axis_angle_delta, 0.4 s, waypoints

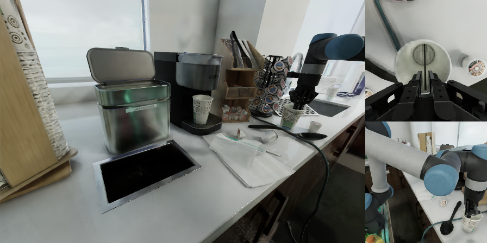R 485 -348 118, -3 2 -100, -49 -87 0, 12. Camera 264 484 324, 73 -53 -42, -57 -82 5

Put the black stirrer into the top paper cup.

position: -0.1 0.0 -0.9; rotation: 0.29 0.01 -0.96 0.2; gripper: 1.2
